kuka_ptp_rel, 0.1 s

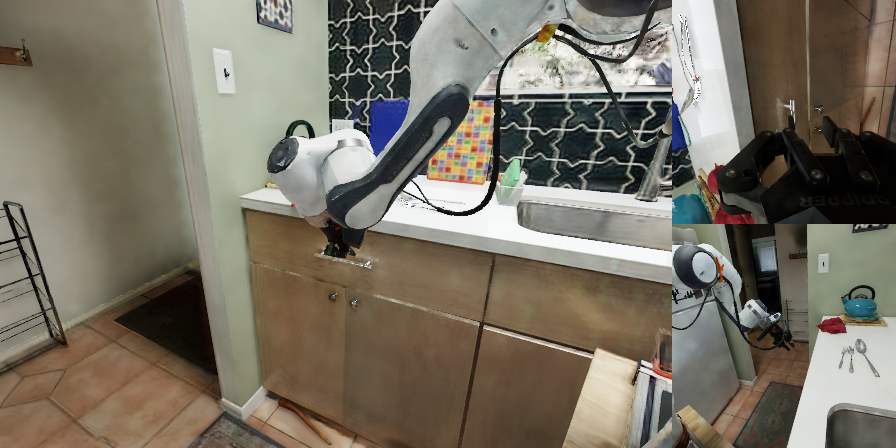R joints 6 24 7 -110 -56 119 36, 628 -20 -25, 13 -67 -73, -15 71 -69, 39. Camera 137 522 298, 67 -66 -34, -70 -71 0

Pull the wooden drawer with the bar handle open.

PTP_REL {A1 0.64, A2 1.15, A3 -0.35, A4 1.10, A5 -0.95, A6 -0.31, A7 0.30}
GRIP(40.4)
